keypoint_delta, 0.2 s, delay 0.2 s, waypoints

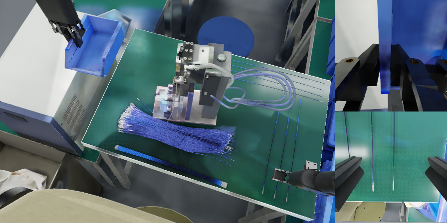R 372 900 185, 7 98 20, 95 -1 -32, 76. L -287 760 594, 5 100 0, 95 -5 -32, 12. Camera 938, 0 91 42, 100 0 0

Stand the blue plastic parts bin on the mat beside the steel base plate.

R497502499494499503502500500 L610581495477501504498498494
